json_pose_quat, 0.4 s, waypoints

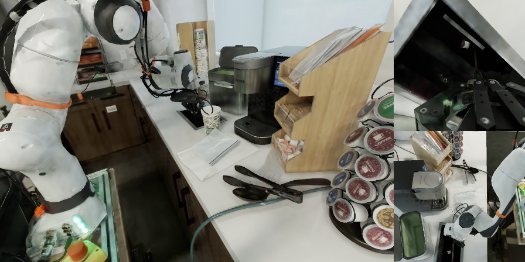R 570 334 323, 17 15 -97, -65 76 0, 2. Camera 199 -551 762, 34 80 -49, 90 -43 -10
{"arm": {"position": [0.570, 0.334, 0.323], "rotation": [0.106, -0.342, 0.933, 0.041], "gripper": 0.002}}

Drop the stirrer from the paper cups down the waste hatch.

{"arm": {"position": [0.570, 0.333, 0.325], "rotation": [0.106, -0.339, 0.934, 0.038], "gripper": 0.000}}
